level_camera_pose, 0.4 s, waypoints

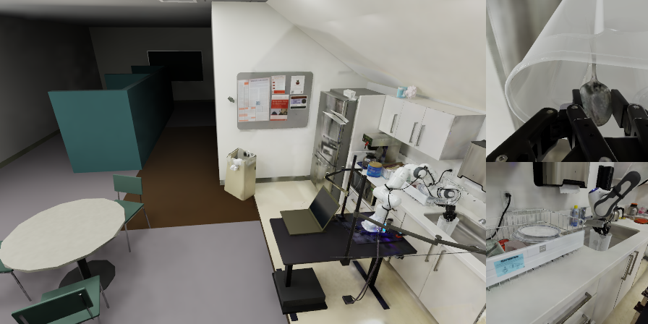R 1914 1516 1885, -8 91 -41, 98 15 15, 35. Camera 1689, 0 43 90, 100 0 0
R978879721492591459598515515035

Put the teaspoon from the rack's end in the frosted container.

R979883721491592461598515514000
